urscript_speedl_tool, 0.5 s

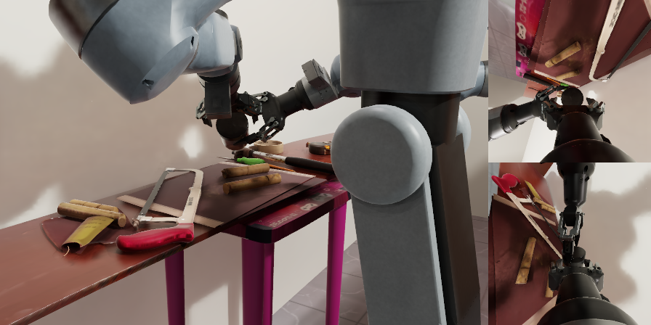R -25 185 1056, -87 46 20, -28 -78 56, 66. L -25 166 1029, 9 56 82, -100 8 6, 93. Camera 296, 0 24 97, 100 0 0

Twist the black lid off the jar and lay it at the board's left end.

speedl(in_tool([-0.001, 0.000, 0.000, 0.00, 0.00, 0.00]), a=5) # right
rq_move(195) # right
speedl(in_tool([0.000, 0.001, -0.001, 0.00, -0.01, 0.00]), a=5) # left
rq_move(181) # left
